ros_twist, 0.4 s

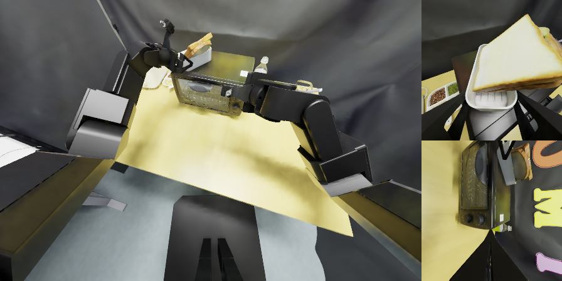R 560 -91 243, 87 19 -46, 48 -14 86, 0. L 772 131 228, 63 -65 -42, -72 -69 -1, 71. Base. Camera 218 22 500, 50 0 -87, 0 -100 0

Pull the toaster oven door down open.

right_twist: {linear: {x: 0.000, y: 0.000, z: 0.000}, angular: {x: 0.00, y: 0.00, z: 0.00}}
right_gripper: {position: 0.000}
left_twist: {linear: {x: 0.001, y: -0.002, z: -0.006}, angular: {x: 0.00, y: 0.02, z: 0.00}}
left_gripper: {position: 0.100}
cmd_vel: {linear: {x: 0.000, y: 0.000}, angular: {z: 0.000}}
